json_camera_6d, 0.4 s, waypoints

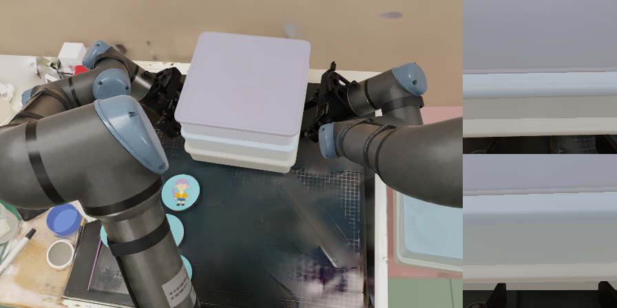R 181 -86 1137, -66 23 72, 21 -86 47, 87. L -93 -83 1156, 70 47 53, -21 86 -47, 87. Camera 987, -8 -50 -86
{"right": {"position": [0.181, -0.086, 1.137], "rotation": [-0.723, -0.461, -0.514, 0.209, -0.856, 0.473], "gripper": 0.087}, "left": {"position": [-0.093, -0.083, 1.156], "rotation": [0.678, -0.222, -0.701, -0.208, 0.856, -0.473], "gripper": 0.087}}

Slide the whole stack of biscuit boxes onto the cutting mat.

{"right": {"position": [0.206, -0.071, 1.119], "rotation": [-0.719, -0.458, -0.523, 0.204, -0.858, 0.472], "gripper": 0.087}, "left": {"position": [-0.059, -0.066, 1.140], "rotation": [0.657, -0.235, -0.716, -0.209, 0.856, -0.472], "gripper": 0.087}}
